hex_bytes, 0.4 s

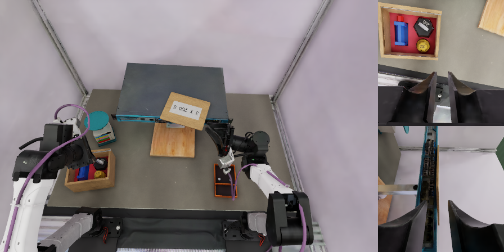R 93 666 449, -98 -6 21, 5 -100 -6, 35. L -335 692 330, -1 81 59, 95 -17 25, 19. Camera 964, 2 82 57, 100 -3 0

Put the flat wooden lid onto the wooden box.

7FB8027F98067FD7F79D9800800800800800800CB4
